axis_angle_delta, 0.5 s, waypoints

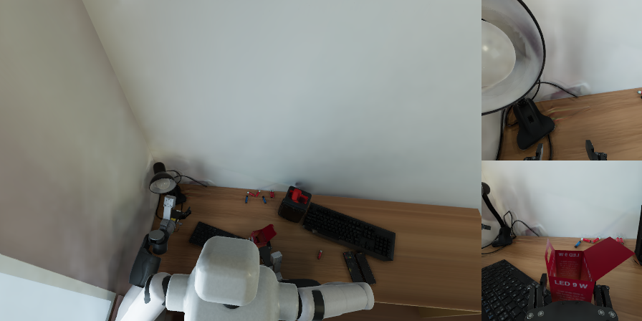R 294 -94 75, 89 45 -10, 43 -89 -18, 65. L 401 293 127, 81 -10 -58, -13 -99 0, 70. Camera -89 -8 1362, 54 2 -84, 9 -100 3

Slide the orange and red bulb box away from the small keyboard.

right position: 0.2 -0.1 0.1; rotation: 0.64 -0.67 -0.37 0.1; gripper: 5.4
left position: 0.0 0.0 0.0; gripper: 7.0
